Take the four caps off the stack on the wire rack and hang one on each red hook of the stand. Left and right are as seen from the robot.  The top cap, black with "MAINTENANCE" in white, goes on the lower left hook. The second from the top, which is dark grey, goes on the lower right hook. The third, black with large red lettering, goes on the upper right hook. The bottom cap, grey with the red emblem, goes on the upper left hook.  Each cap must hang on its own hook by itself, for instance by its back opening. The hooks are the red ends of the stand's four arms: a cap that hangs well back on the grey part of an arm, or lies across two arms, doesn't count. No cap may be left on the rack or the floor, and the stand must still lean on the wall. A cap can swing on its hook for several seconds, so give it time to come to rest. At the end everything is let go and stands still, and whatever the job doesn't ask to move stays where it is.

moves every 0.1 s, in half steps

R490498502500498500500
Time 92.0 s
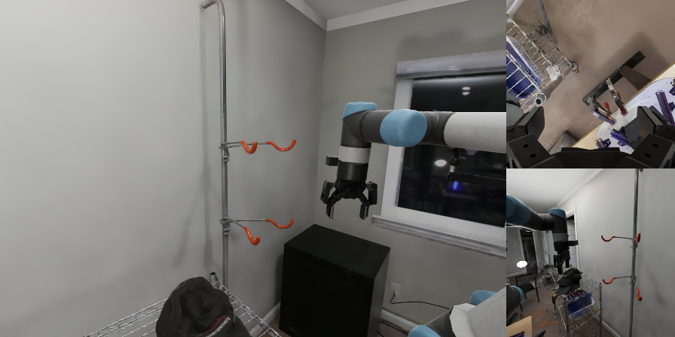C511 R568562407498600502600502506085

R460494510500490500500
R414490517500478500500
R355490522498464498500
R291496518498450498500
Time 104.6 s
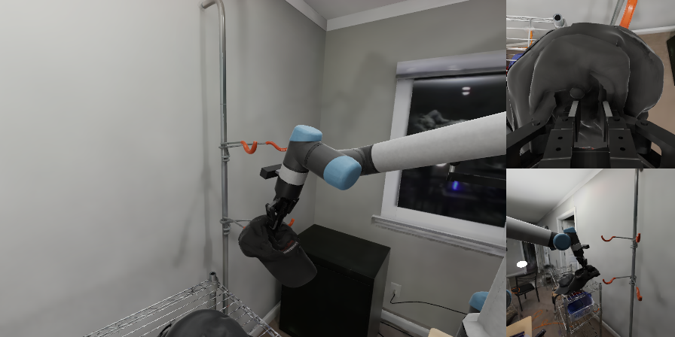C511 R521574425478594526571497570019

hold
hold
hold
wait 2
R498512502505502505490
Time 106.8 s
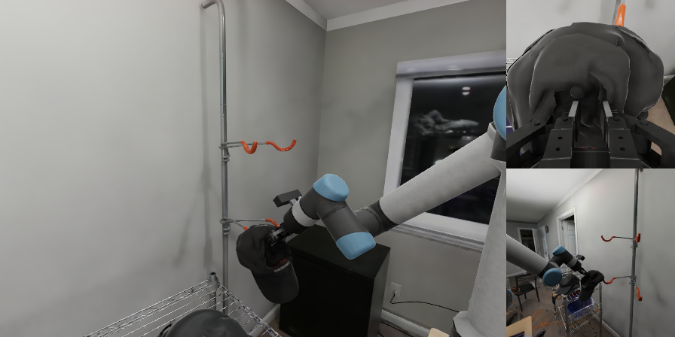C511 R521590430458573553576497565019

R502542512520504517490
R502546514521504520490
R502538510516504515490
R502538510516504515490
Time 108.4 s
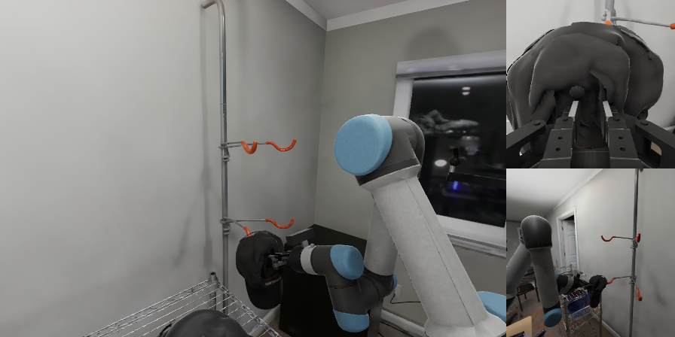C511 R521608436445540574580499560019

R500534512514502512490
R500534512512502512490
R498532512511502510490
R498530512509502507490
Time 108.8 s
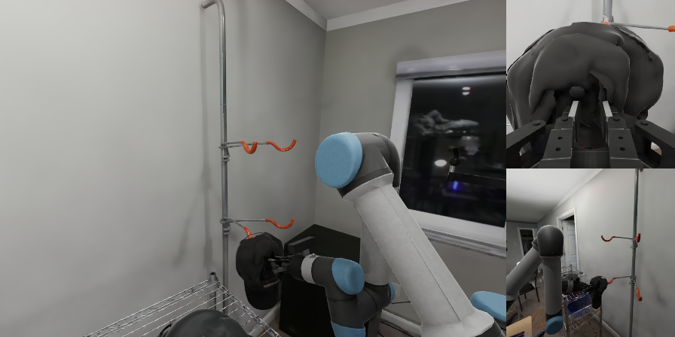C511 R521612437444533576580500559019

R498528512507500505490
R498526512507500505490
R498526512505500505490
R498524512505500505490
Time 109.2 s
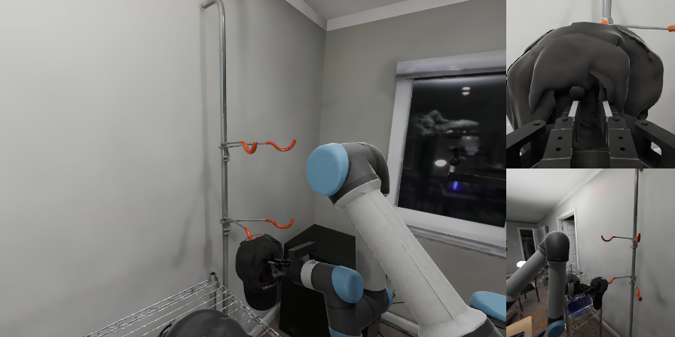C511 R521615438443529577580500559019

R498522510505500505490
R498520510506500503490
R499518508
R499516508504500503490
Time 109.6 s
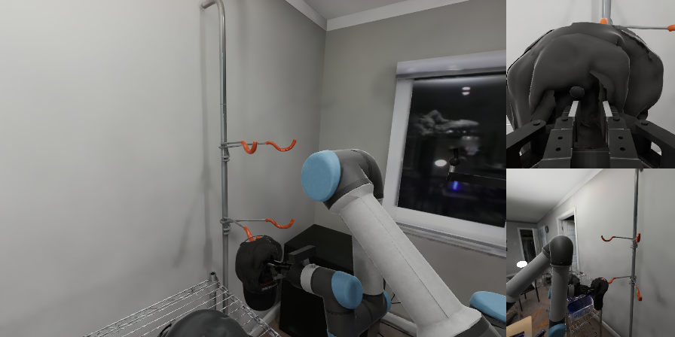C511 R521617439443526578580500559019

R499516508
R499514508504500503490
R499512506
R499512506504500503490
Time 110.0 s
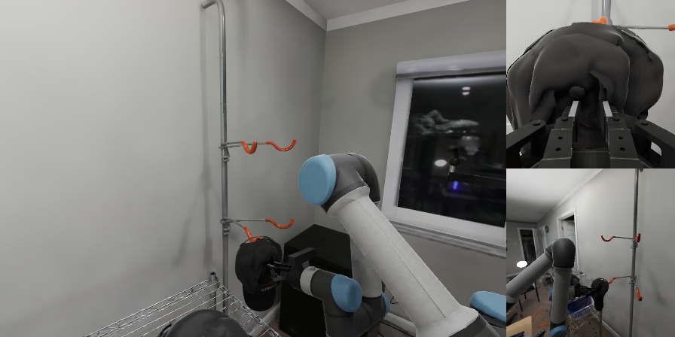C511 R521619440442525578580500560019

R499510506
R499510506504500503490
R499510506
R499510506504502503490
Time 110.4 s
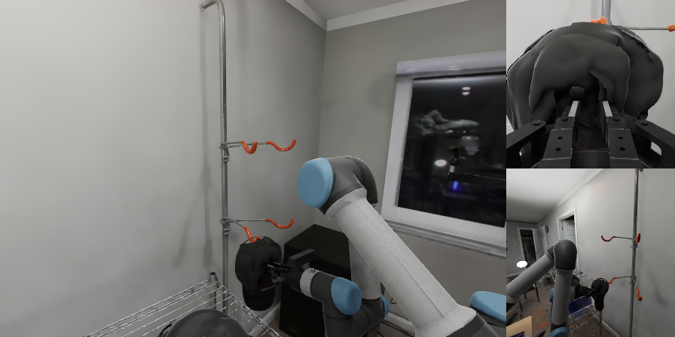C511 R521620440442523578580500560019

R499512506
R499512506504502503490
R497512504
R497510504504500503490
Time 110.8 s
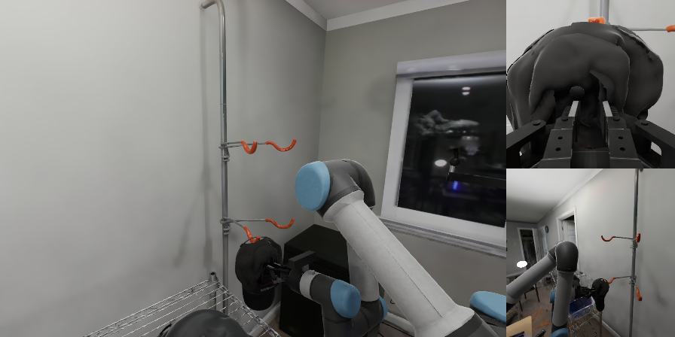C511 R521621441442521579581500559019

R497510504
R497510504504500503490
R498508502
R498508502
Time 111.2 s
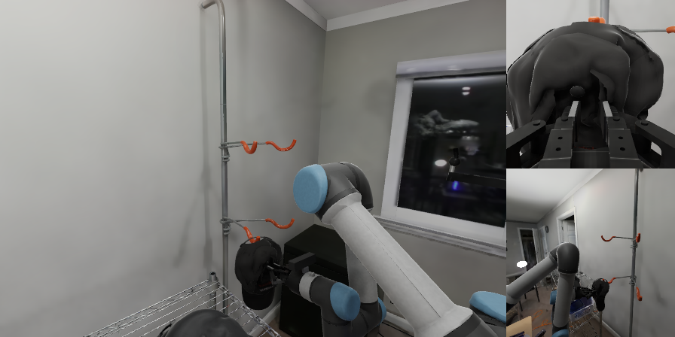C511 R520621441442519579581500559019

R500506502
R500506502
R500504500
hold
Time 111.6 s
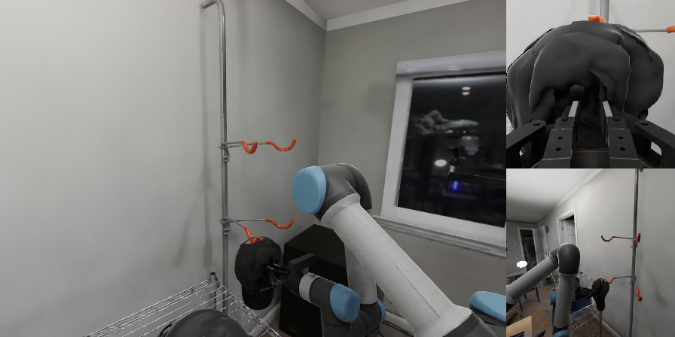C511 R520622442442519579581500559019

hold
hold
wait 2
R500500498500500500540
R501500496500500500540
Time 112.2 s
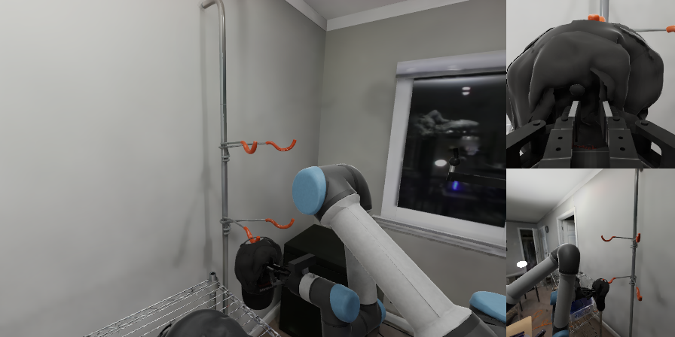C511 R520622442442519579581500559019

R503494492497496495540
R504490490493494493540
R502480484486490486540
R503470482481486481540
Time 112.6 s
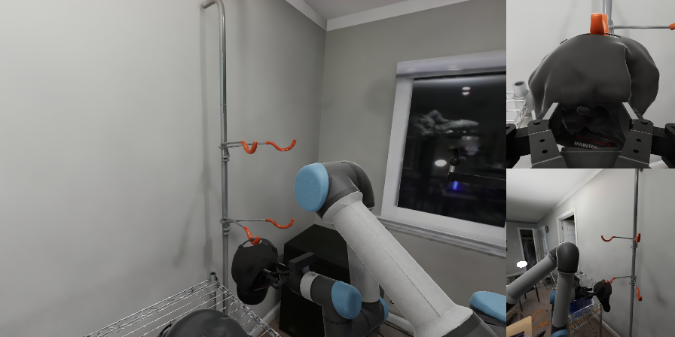C511 R521621440441523577579499561057

R501466480479486477531
R501462478476484474526
R502460476474484472523
R504462476476484474512
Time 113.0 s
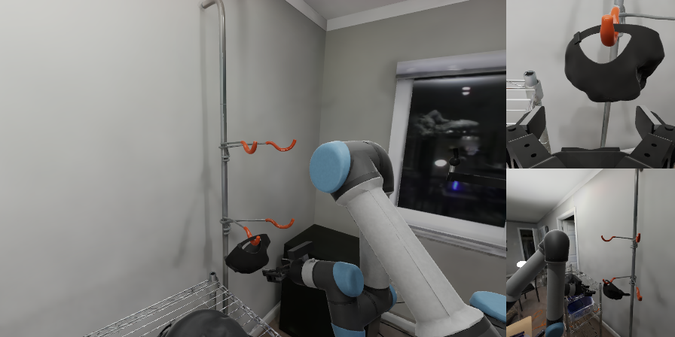C511 R520617438440537571575497566084

R504460474474482472500
R504460474474482472500
R504460476474482474500
R504460474474482474500
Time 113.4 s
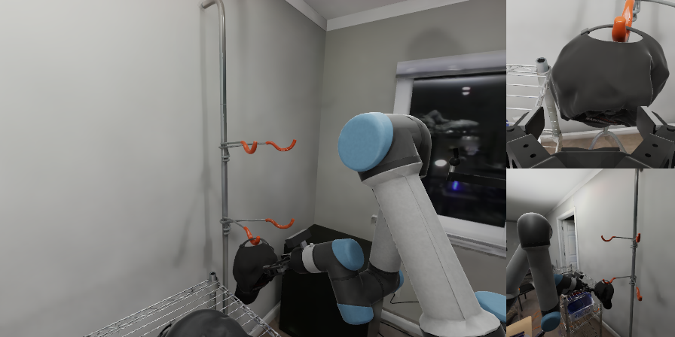C511 R521613435440551561570496572085

R504458474474482472500
R504460474476484474500
R504460474474482472500
R504458474474482472500
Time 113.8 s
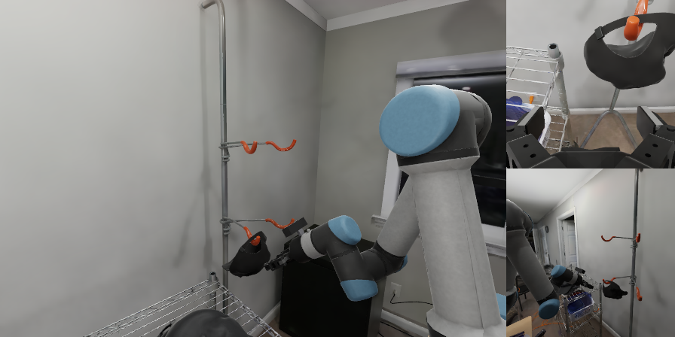C511 R521609432443565551564497577085

R504458476474482474500
R504456476474482474500
R504454476474482472500
R504456476476484474500
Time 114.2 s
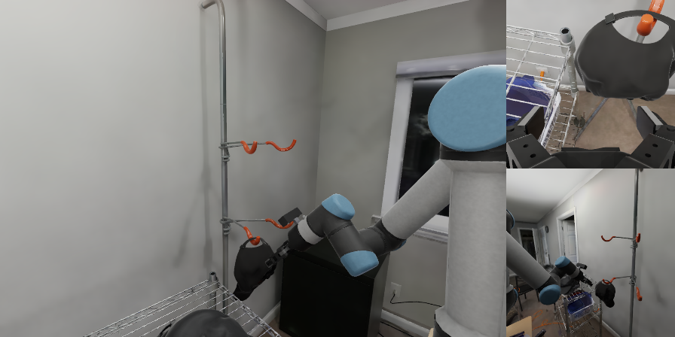C511 R521605429448576538558499582085

R503466482483488481500
R502474488488492488500
R501482492495494493500
R501488496
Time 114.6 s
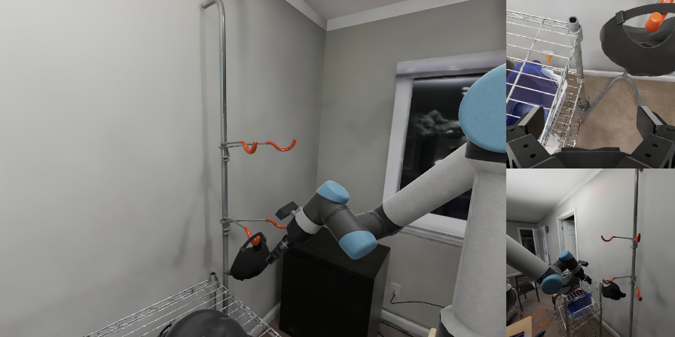C511 R522602427452582531555500584085

R498492498
R498492500
R498494502
R498496502
